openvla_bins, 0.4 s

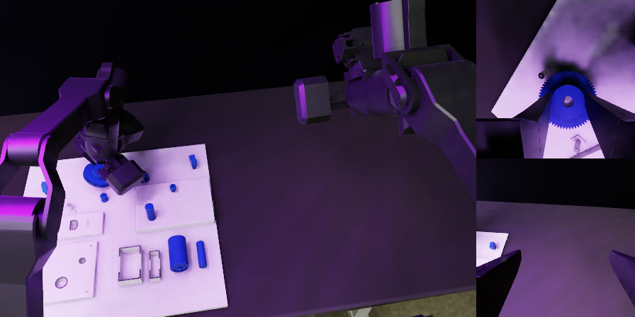R 160 -101 659, -18 -14 97, 97 -16 15, 85. L -280 18 863, -28 47 84, 69 71 -17, 29. Camera 706, 0 -67 -75

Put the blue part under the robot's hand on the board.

128 128 128 128 128 128 253 124 122 121 140 123 92 54
